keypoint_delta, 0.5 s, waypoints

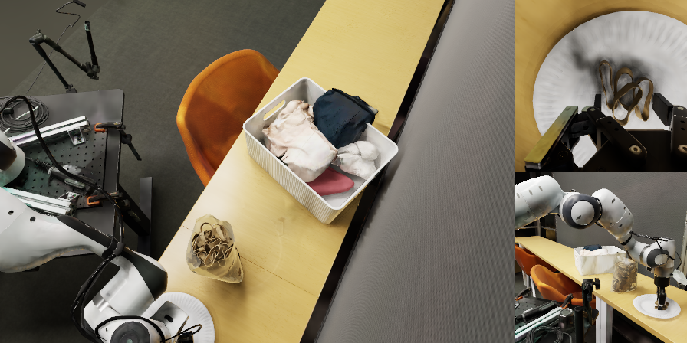R -221 1045 15, 0 100 0, -98 0 -21, 66. Camera 1059, 0 89 45, 100 0 0

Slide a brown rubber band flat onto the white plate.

R505482501504499501496499500
